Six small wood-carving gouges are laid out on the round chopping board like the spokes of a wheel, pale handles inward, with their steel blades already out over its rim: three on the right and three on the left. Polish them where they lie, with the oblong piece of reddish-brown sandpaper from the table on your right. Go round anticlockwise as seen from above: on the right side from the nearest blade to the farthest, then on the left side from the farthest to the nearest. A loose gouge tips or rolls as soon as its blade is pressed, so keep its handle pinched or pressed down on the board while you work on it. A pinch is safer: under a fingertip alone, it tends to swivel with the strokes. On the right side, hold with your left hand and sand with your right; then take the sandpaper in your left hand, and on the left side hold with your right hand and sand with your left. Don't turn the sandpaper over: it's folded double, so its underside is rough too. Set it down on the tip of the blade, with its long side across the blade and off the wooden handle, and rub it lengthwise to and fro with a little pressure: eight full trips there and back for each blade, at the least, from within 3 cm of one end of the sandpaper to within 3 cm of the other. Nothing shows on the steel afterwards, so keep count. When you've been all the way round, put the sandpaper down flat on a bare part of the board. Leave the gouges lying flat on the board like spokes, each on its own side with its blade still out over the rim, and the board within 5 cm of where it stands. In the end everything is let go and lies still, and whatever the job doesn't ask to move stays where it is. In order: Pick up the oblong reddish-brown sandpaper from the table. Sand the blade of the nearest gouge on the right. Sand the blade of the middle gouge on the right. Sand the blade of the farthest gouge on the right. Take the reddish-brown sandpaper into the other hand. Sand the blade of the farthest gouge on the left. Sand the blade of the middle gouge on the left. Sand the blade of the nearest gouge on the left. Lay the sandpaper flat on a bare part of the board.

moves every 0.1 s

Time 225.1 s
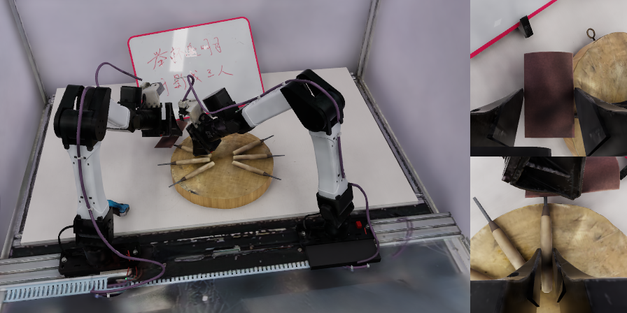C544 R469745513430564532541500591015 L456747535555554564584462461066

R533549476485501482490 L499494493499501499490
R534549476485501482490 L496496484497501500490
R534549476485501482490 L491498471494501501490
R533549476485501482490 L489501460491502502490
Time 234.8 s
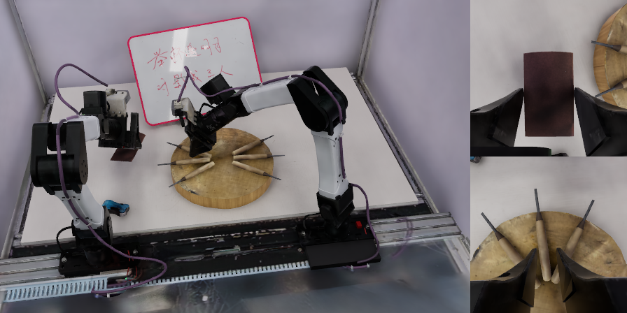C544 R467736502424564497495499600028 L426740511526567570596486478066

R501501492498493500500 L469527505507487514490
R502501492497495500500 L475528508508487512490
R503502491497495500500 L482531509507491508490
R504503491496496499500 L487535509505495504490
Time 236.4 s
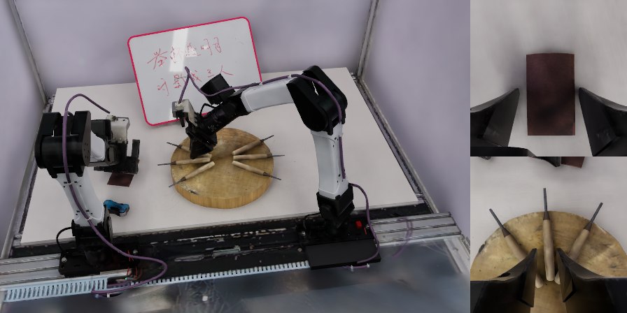C544 R467736500424564491490501599028 L419760509512568572599497486079

L497481512518498496506
L499478509525499495505
L501477504528500494500
L503478502527501494500
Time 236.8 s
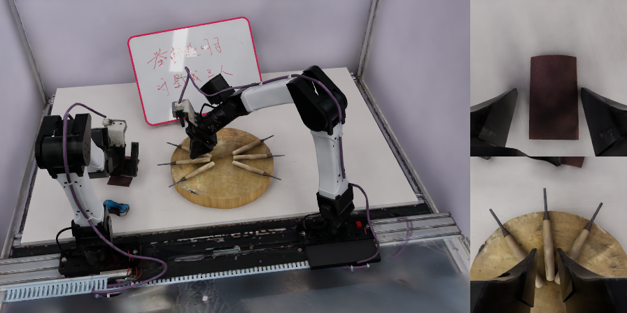C544 R467736500424564491490501599028 L418759510512557581599498487084

L503477502526501494500
L503483503519501495500
L503491502511501496500
L503495502506501497500
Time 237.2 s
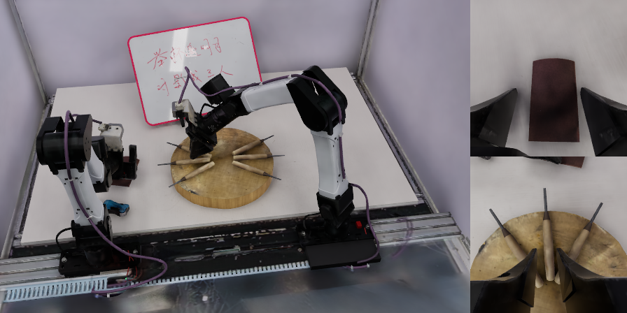C544 R467736500424564491490501599028 L418757510512544589599498487084

L503499499503501498500
L503502497
L503505497499501498500
L503507497498501499500
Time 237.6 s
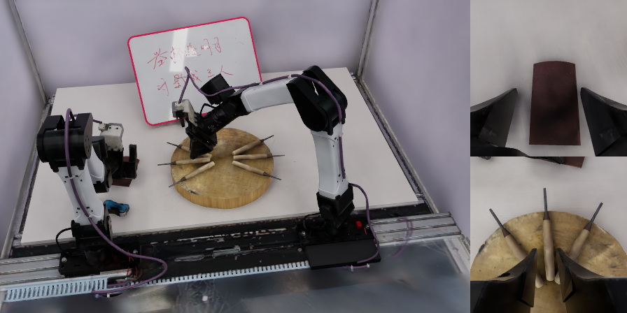C544 R467736500424564491490501599028 L418757511512544589599498487084

L503506498
L502504498
hold
hold
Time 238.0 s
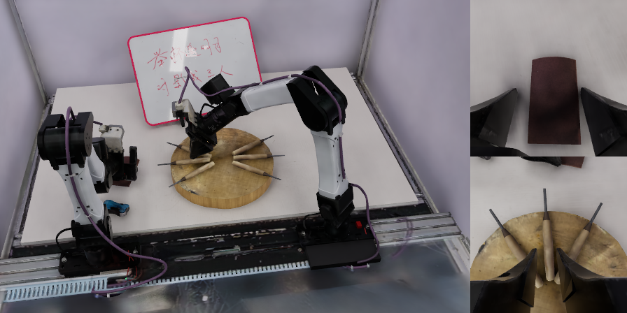C544 R467736500424564491490501599028 L418759510513546588599498487084

hold
R503508499499499499500 L503497497
R505513498499498499500 L505496495501502499500
R506517498499497499500 L506495493
R505514498499496499500 L507495492
R500507501500497501500 L506499492
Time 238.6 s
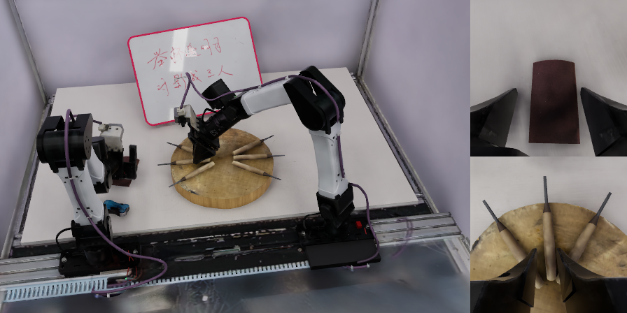C544 R469741500426566490490503599028 L418756510513543589599498487084

R495502503501497503500 L506504492
R494499502501497504500 L505507492498502499500
R495500501501497503500 L505506492498502499500
R496502499500497503500 L505506493498502499500
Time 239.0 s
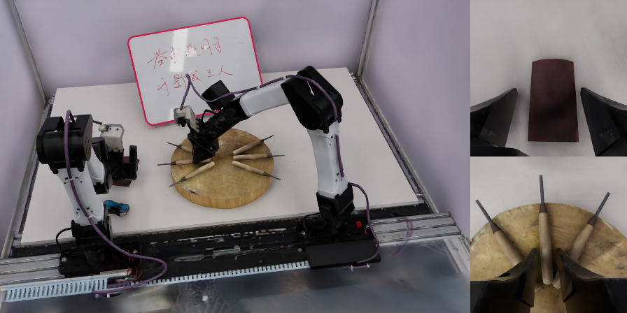C544 R468743501425566491489502599028 L419757510513543589599498487084

R497502498500497503500 L505505494
R498503497500498502500 L505504495
R499503497499497502500 L505504495
R498501497499497502500 L504502497
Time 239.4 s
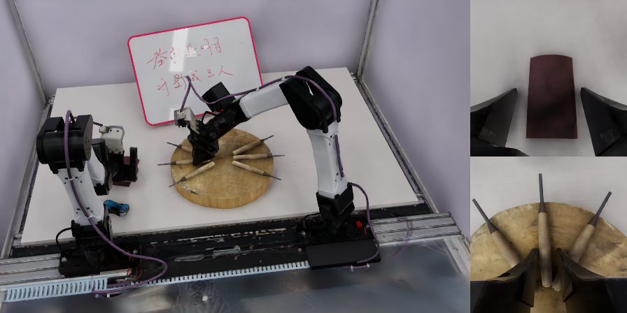C544 R468744501425565491489501599028 L419758508514545588599498486084

R498500497499497502500 L503500499
R498498497499498502500 L502499500
R498497496499497502500
R499498496499497502500
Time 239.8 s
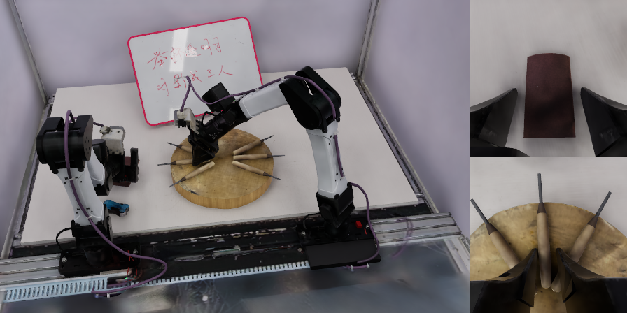C544 R468744502425565491489501599028 L420758508515545588599497485084

R499498496499497502500
R499498496
R499498498
R499499498
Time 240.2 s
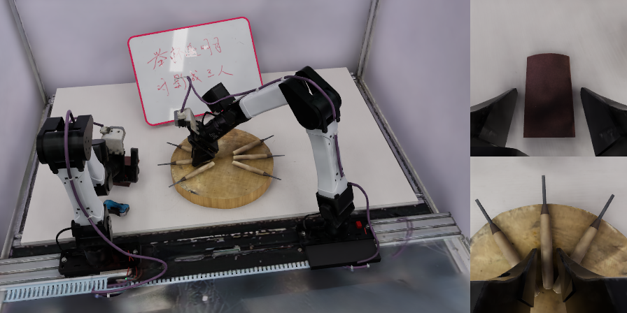C544 R468744501424564489487502599028 L420758508515545588599497485084

hold
hold
hold
hold
L500505500
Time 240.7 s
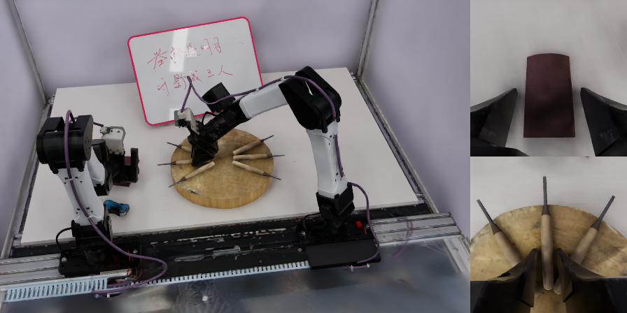C544 R468744500424564488487502599028 L420758508515545588599497485084

L500510499
L500510499
L500507499
L500506497
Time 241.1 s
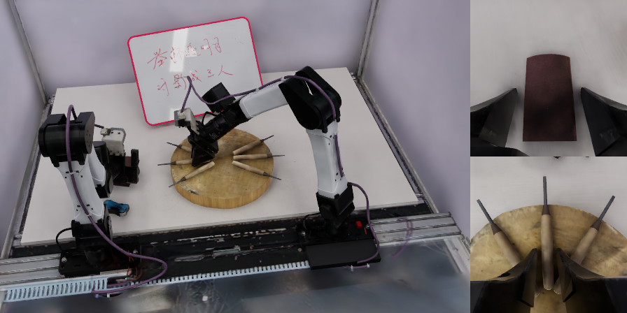C544 R468744500424564488487502599028 L420759509515543589599498484084

L500506497
L499506497
L499506497497499500462
L500506497497499500462
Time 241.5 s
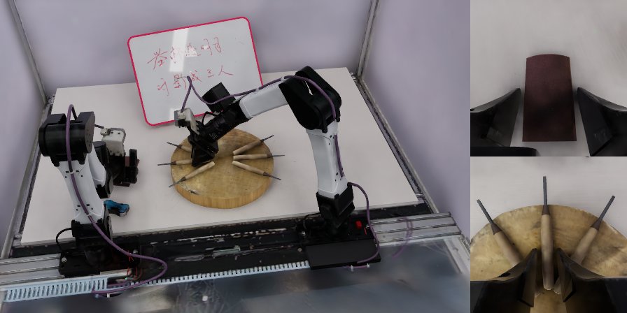C544 R468744500424564488487502599028 L420759509515542589599498484070

L499506497497499500473
L499506497497499500481
L498505497497499500481
L498505497497499500481
L496502496494498500490
L495498494491497499490
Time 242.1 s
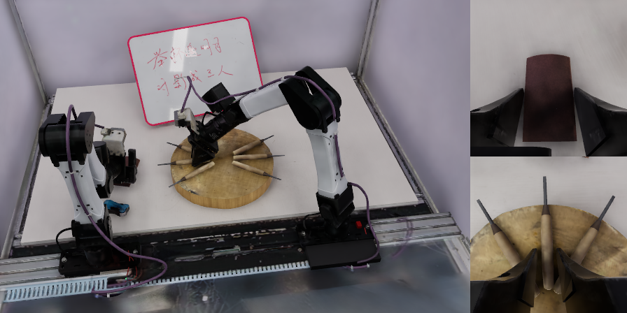C544 R468744500424564488487502599028 L420759509515543589599498484066

L494491493490496499490
L494485493491495498490
L495473497495494498490
L495461501499494497490
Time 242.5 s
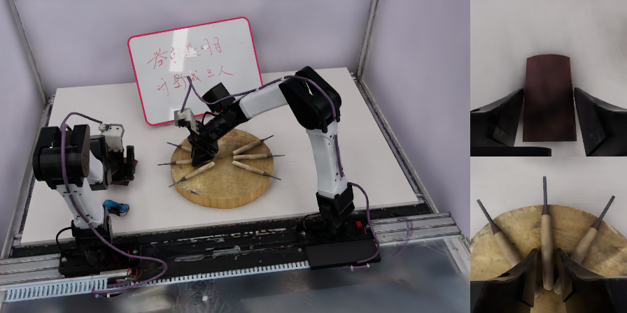C544 R468744500424564488487502599028 L419755506513551585599495488066

L495451504503491495490
L496447505505489493490
L499447504506487492490
L502448503506485492490
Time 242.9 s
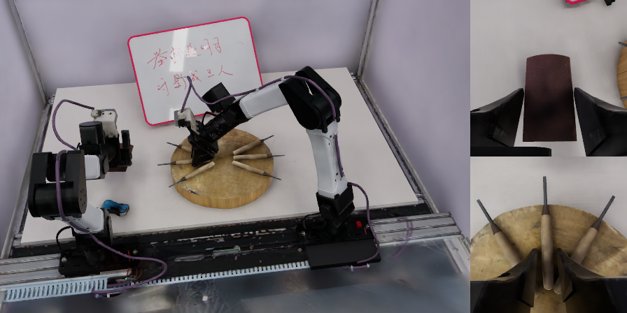C544 R468744500424564488487502599028 L419741506508546588599491496066

L511459499507484492490
L516468495508483492490
L523475495509483491490
L524477496511482490490
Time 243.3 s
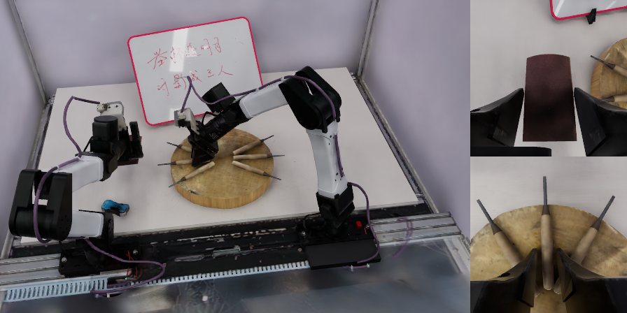C544 R468744500424564488487502599028 L429733505504542591599484503066

L525476498513482489490
L523475499513482488490
L513474502513483489490
L509479503511487491490
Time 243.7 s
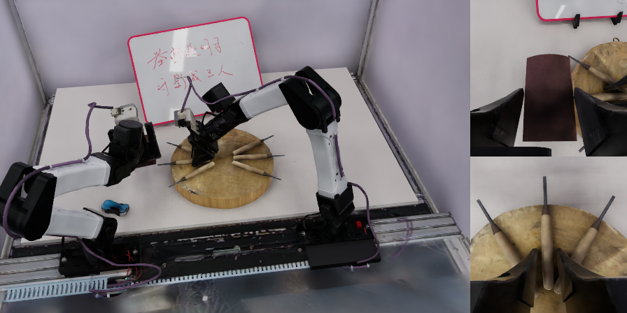C544 R468744500424564488487502599028 L439731502499537593597478510066

L508484504509491493490
L511486503508495495490
L512488502507497495490
L510488502506498496490
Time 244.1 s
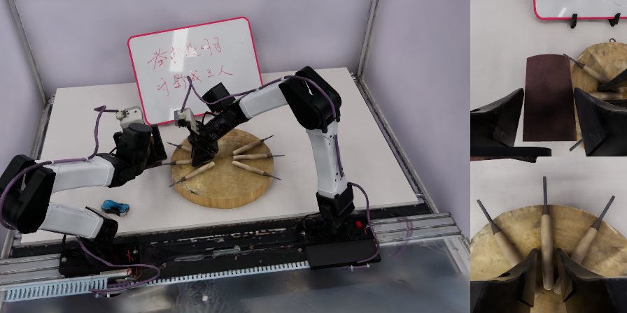C544 R468744500424564488487502599028 L443732501498537593597477511066

L508488503506498496490
L507488503506498496490
L507488503506498496490
L508488503506499495490
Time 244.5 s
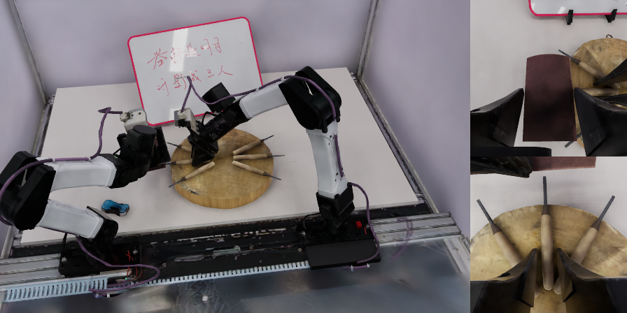C544 R468744501424564488487502599028 L446733500499537593597478510066

L508489504506499495490
L505488505506498496490
L503488505506498496490
L501487505506497496490
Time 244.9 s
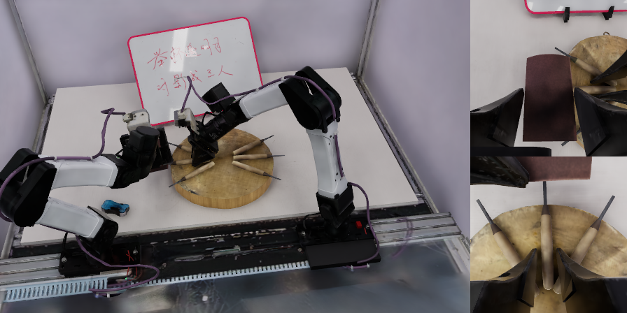C544 R468744501424564489487502599028 L447733500500537593597477509066

L500486505506497496490
L500487505506497496490
L500487505506497496490
L500488505505498496490
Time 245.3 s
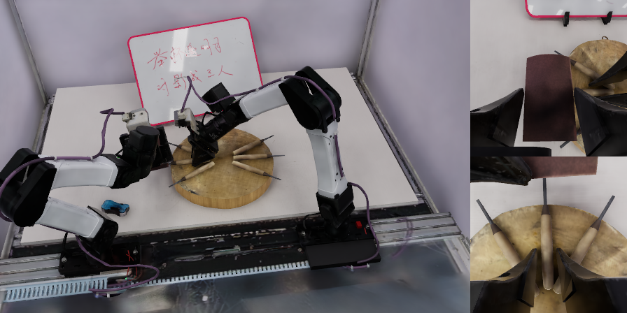C544 R468744501424564489487502599028 L447732501499535594597476510066

L500491503504499497490
L500494502
L500496501
hold
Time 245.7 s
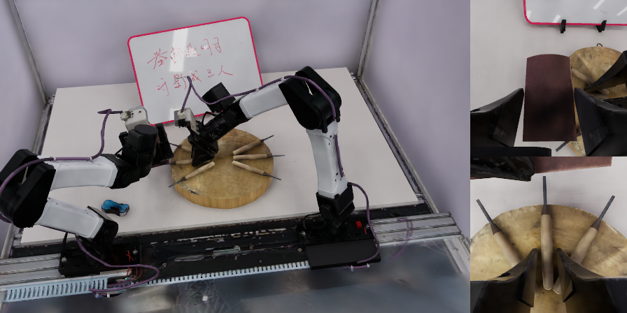C544 R468744501424564489487502599028 L448729501500532595596473509066

hold
hold
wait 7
R500501500500500500490
R501502501500501500490
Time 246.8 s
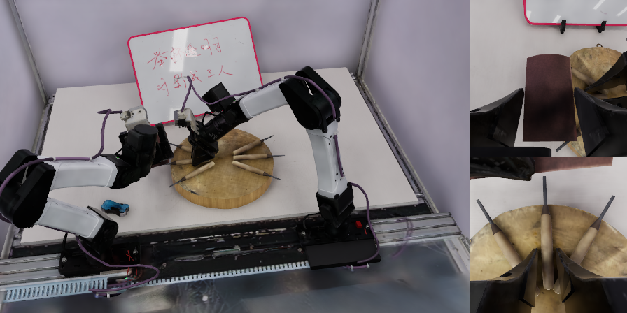C544 R468744501424564489487502599022 L448729501500532595596473509066

R502504499500501499492
R503506498499501498500
R504507497498501497500
R505508497498501496500
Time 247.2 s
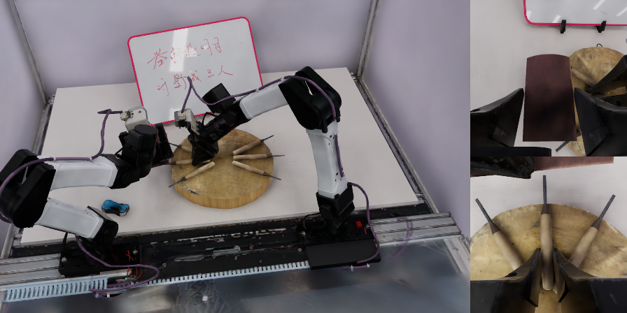C544 R468745501424564489487501599018 L448729501500532595596473509066

R505508497498501496500
R505508498498501496500
R506508498498501496500
R506508498498501496500
R506508498498501496500
R505508498498501496500
R505508498498501496500
R505507498498501497500
R505507497498500497500
R505507497498500497500
R504506497498500497500
R503506498498500498500
R504506498498500498500
R506511495497500496500
R509516493496500494500
R515527487493501489500
R523538483491501485500
R528545478489501482482 L498504500
R533551475487502480482 L496507500500499501490
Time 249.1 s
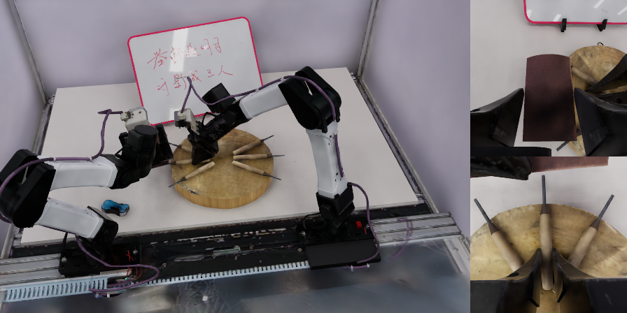C544 R468745501424564489487501599015 L447731501500533594596474509066

R533550474486502480486 L497515497497500499490
R533550474486502480486 L500516497496500497490
R533550474486502480486 L501515498496500495490
R533550474486502480490 L502515497495500495490
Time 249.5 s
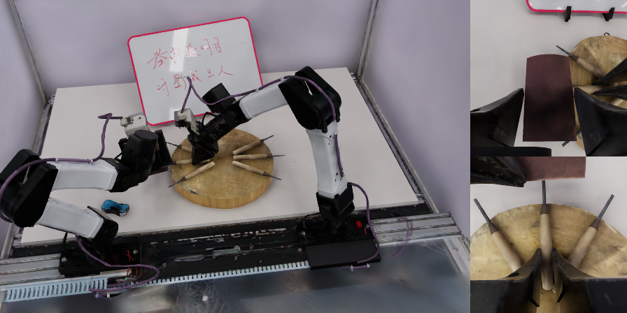C544 R468745501424564489487501599015 L447736499501537593596473510066

R533550474486502480490 L502514497495500495490
R533550474486502480490 L502512497496500495490
R533550474486502480490 L501513497495500496490
R533550474486502480490 L500512497496500498490
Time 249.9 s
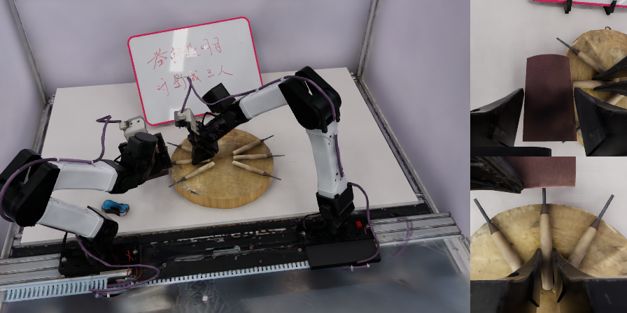C544 R468745501424564489487501599015 L448738498503540592595470510066

R533550474486502480490 L500511498496499498490
R533550474486502480490 L500511497496499498490
R533550474486502480490 L499512496495499498490
R533550474486502480490 L499510497496499498490
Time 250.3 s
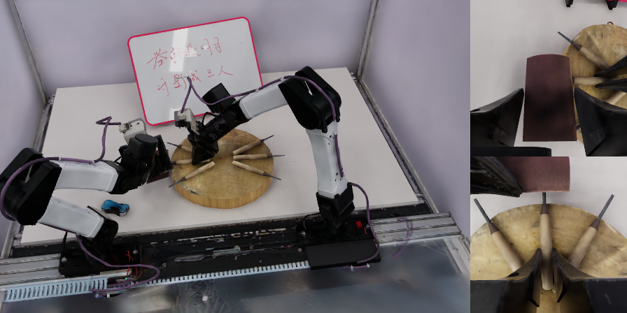C544 R468745501424564489487501599015 L448741497504543590594468511066

R533550474486502480490 L499508498497499499490
R533550474486502480490 L499505499
R533550474486502480490 L499504500
R533550474486502480490 L498504500
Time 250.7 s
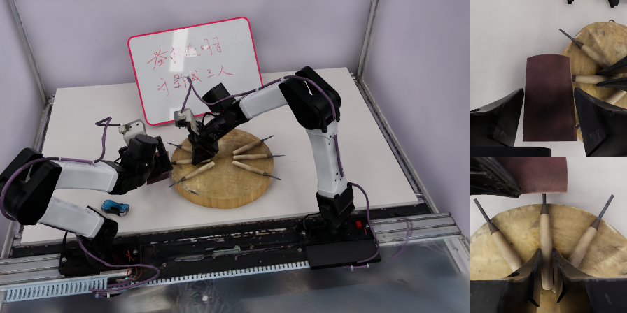C544 R468745501424564489487501599015 L448741497504544590594467512066

R533550474486502480490 L498503500
R533550474486502480490 L499503500
R533550474486502480490
R533550474486502480490
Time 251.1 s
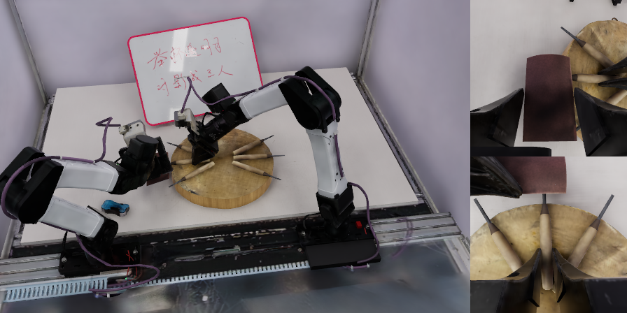C544 R468745501424564489487501599015 L448742496503545589594468513066

R533550474486502480490
R533550474486502480490
R533550474486502480490
R533550474486502480490 L500498501
R533550474486502480490 L501498500500501499490
R533550474486502480490 L501501498
R533550474486502480490 L501504496500501500490
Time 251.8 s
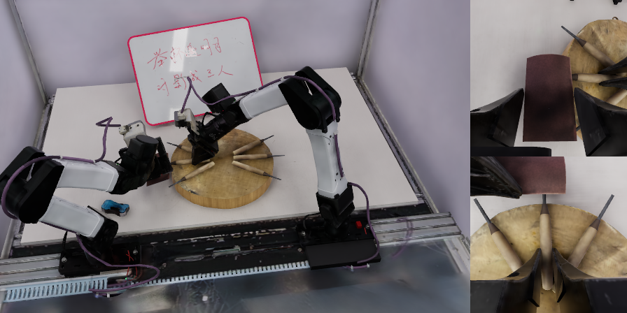C544 R468745501424564489487501599015 L448743496503545589594468513066

R533550474486502480490 L502502498501501500490
R533550474486502480490 L502499502502502500490
R533550474486502480490 L504491519507503499490
R533550474486502480490 L506486534512504499490
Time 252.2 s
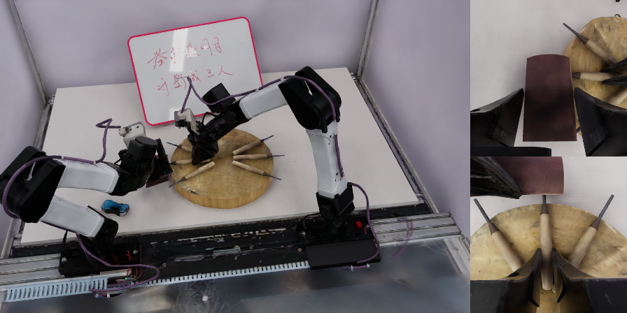C544 R468745501424564489487501599015 L447744497504545589594468512066

R533550474486502480490 L508482545515505498490
R533550474486502480490 L506479550517504499490
R533550474487502480490 L505473553519504499490
R533550475487501480490 L504472551519503500490
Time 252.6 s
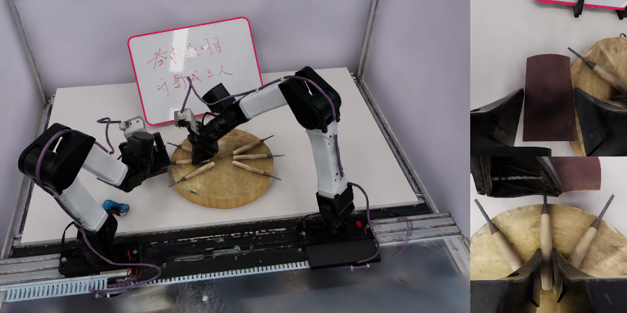C544 R468745501424564489487501599015 L444746509501539592594469512066

R533550475487501480490 L504484530511503500490
R533550475487501480490 L504497507503502501490
R533550475487501480490 L504503494498502501490
R533550475487501480490 L502507479494501501490
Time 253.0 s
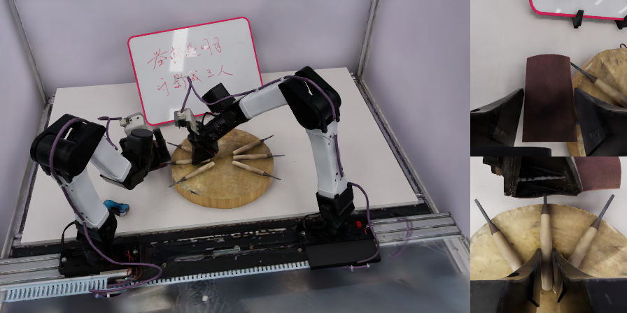C544 R468745501424564489487502599015 L444746513500536593594469511066

R533550475487501480490 L499511465490500502490
R533550475487501480490 L498513455488499502490
R533550475487501480490 L502509451487499502490
R533550475487501481490 L505504452486499501490
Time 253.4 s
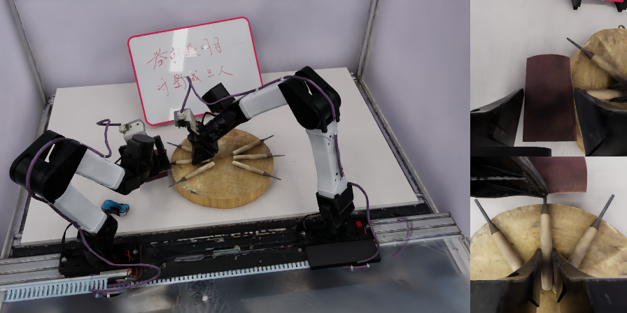C544 R468745501424564489487502599015 L446746502503543590594469511066

R533550475487501481490 L504502460488499501490
R533550475487501481490 L500498481495499501490
R533550475487501481490 L498493501502499500490
R533550474487501481490 L500488522508500500490
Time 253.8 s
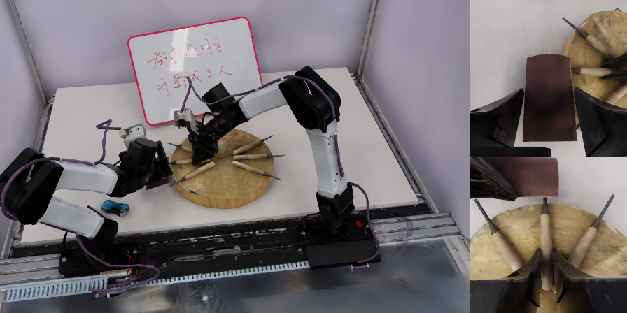C544 R468745501424564489487502599015 L448745495505547588594468511066

R533550475487501481490 L503483537513502499490
R533550475487501481490 L506479547516503498490
R533550474487501481490 L507475553518504499490
R533550475487501480490 L506472554519504499490
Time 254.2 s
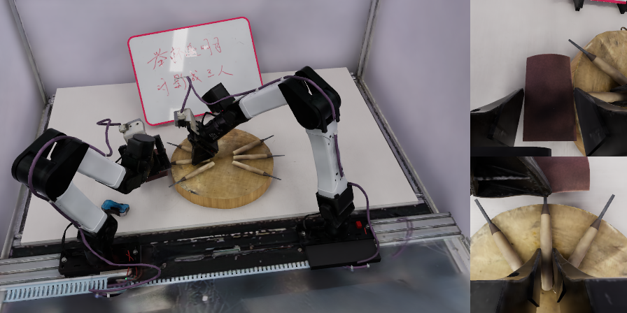C544 R468745501424564489487502599015 L445746506501541591594469513066

R533550475487501480490 L505471552519504499490
R533550475487501481490 L505484529511503500490
R533550475487501481490 L505497507503502501490
R533550475487501481490 L505503494498502501490
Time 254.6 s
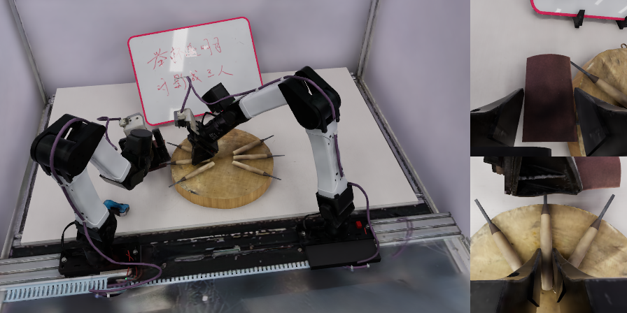C544 R468745501424564489487502599015 L444746513500536593594469512066

R533550475487501481490 L502507479494500502490
R533550475487501481490 L501510465491500502490
R533550475487501481490 L499513455488499502490
R533550475488501481490 L501509452487499502490
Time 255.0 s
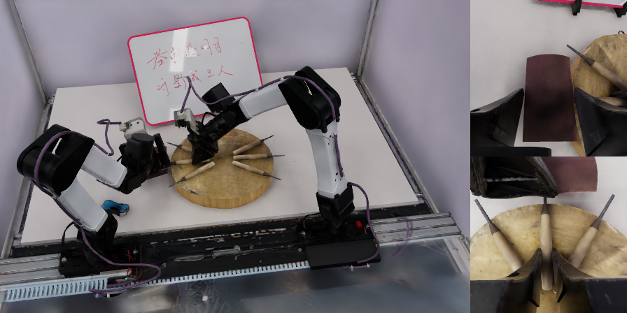C544 R468745501424564489487502599015 L445746505502540591594469511066

R533550475487501481490 L504504453486499501490
R533550475487501481490 L504502459488499501490
R533550475487501481490 L500498480495499501490
R533550475487501481490 L498493501502499500490
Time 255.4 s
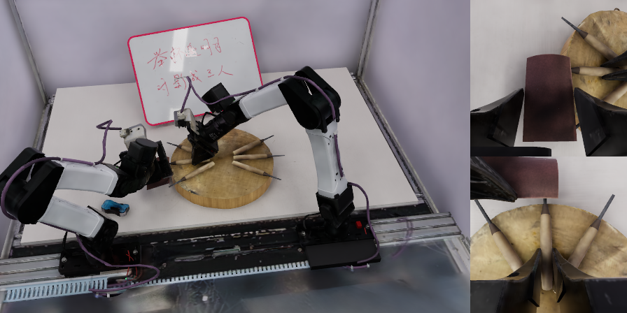C544 R468745501424564489487502599015 L448745494506547588594468511066

R533550475487501481490 L500488523508500500490
R533550475487501481490 L503483537513502499490
R533550475487501481490 L507478547517503498490
R533550475487501481490 L507474553519504498490
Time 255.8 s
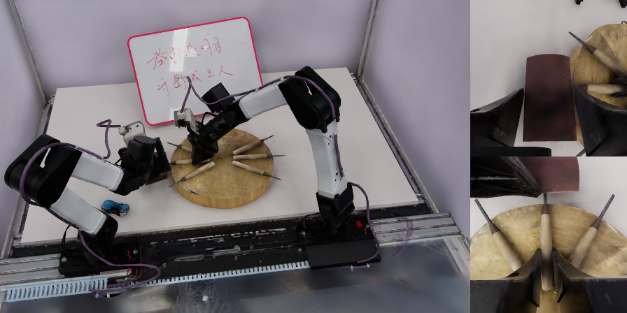C544 R468744501424564489487502599015 L445746503501543590594469513066

R533550475488501481490 L506472554519504499490
R533550475488501481490 L505471552518503499490
R533550475488501481490 L505484530511503500490
R533550475488501481490 L505497507503502501490
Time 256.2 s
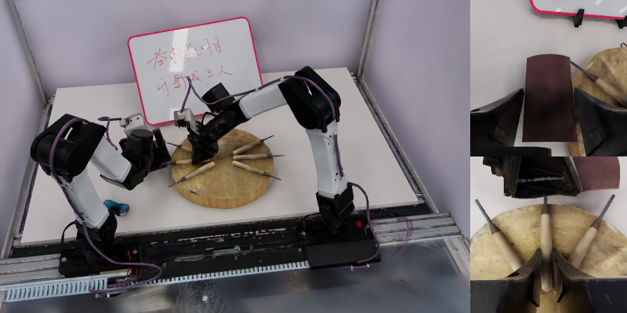C544 R468744501424564489487502599015 L444746513500536593594469512066

R533550475488501481490 L504503494498502501490
R533550475488501481490 L501507479494501502490
R533550475488501481490 L499511465490500502490
R533550475488501481490 L498513455488499502490
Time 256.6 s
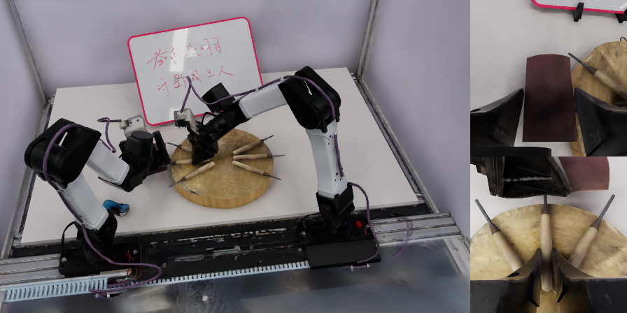C544 R468744501424564489487502599015 L445746508502539592595469511066

R533550475488501481490 L502509452487499502490
R533550475488501481490 L504503452487499501490
R533550475488501481490 L504502460488499501490
R533550475488501481490 L500498480495499500490
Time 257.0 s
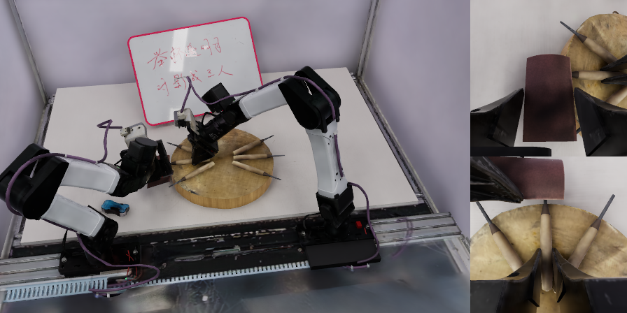C544 R468745501424564489487502599015 L448745495506546588594468510066

R533550475488501481490 L497494501502498500490
R533550475488501481490 L500488523509500500490
R533550475488501481490 L503484537513501499490
R533550475488501481490 L506479547517503498490
